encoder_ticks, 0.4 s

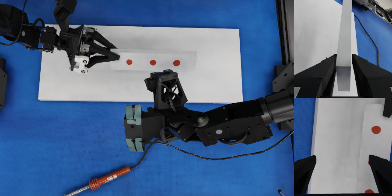R joints 19 10 17 -44 50 30, -29 -15 143, 44 46 -77, 83 11 54, 65. L joints 30 14 57 39 -71 -47, 88 67 109, -10 -98 -15, -82 0 57, 16. Camera -164 6 786, 20 -3 -98, 2 -100 3
2259,2159,2244,1544,2616,2385,65,2391,2213,2699,2496,1238,1513,16

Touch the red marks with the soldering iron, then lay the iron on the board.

2276,2223,2170,1710,2539,2280,42,2378,2222,2729,2444,1232,1684,0
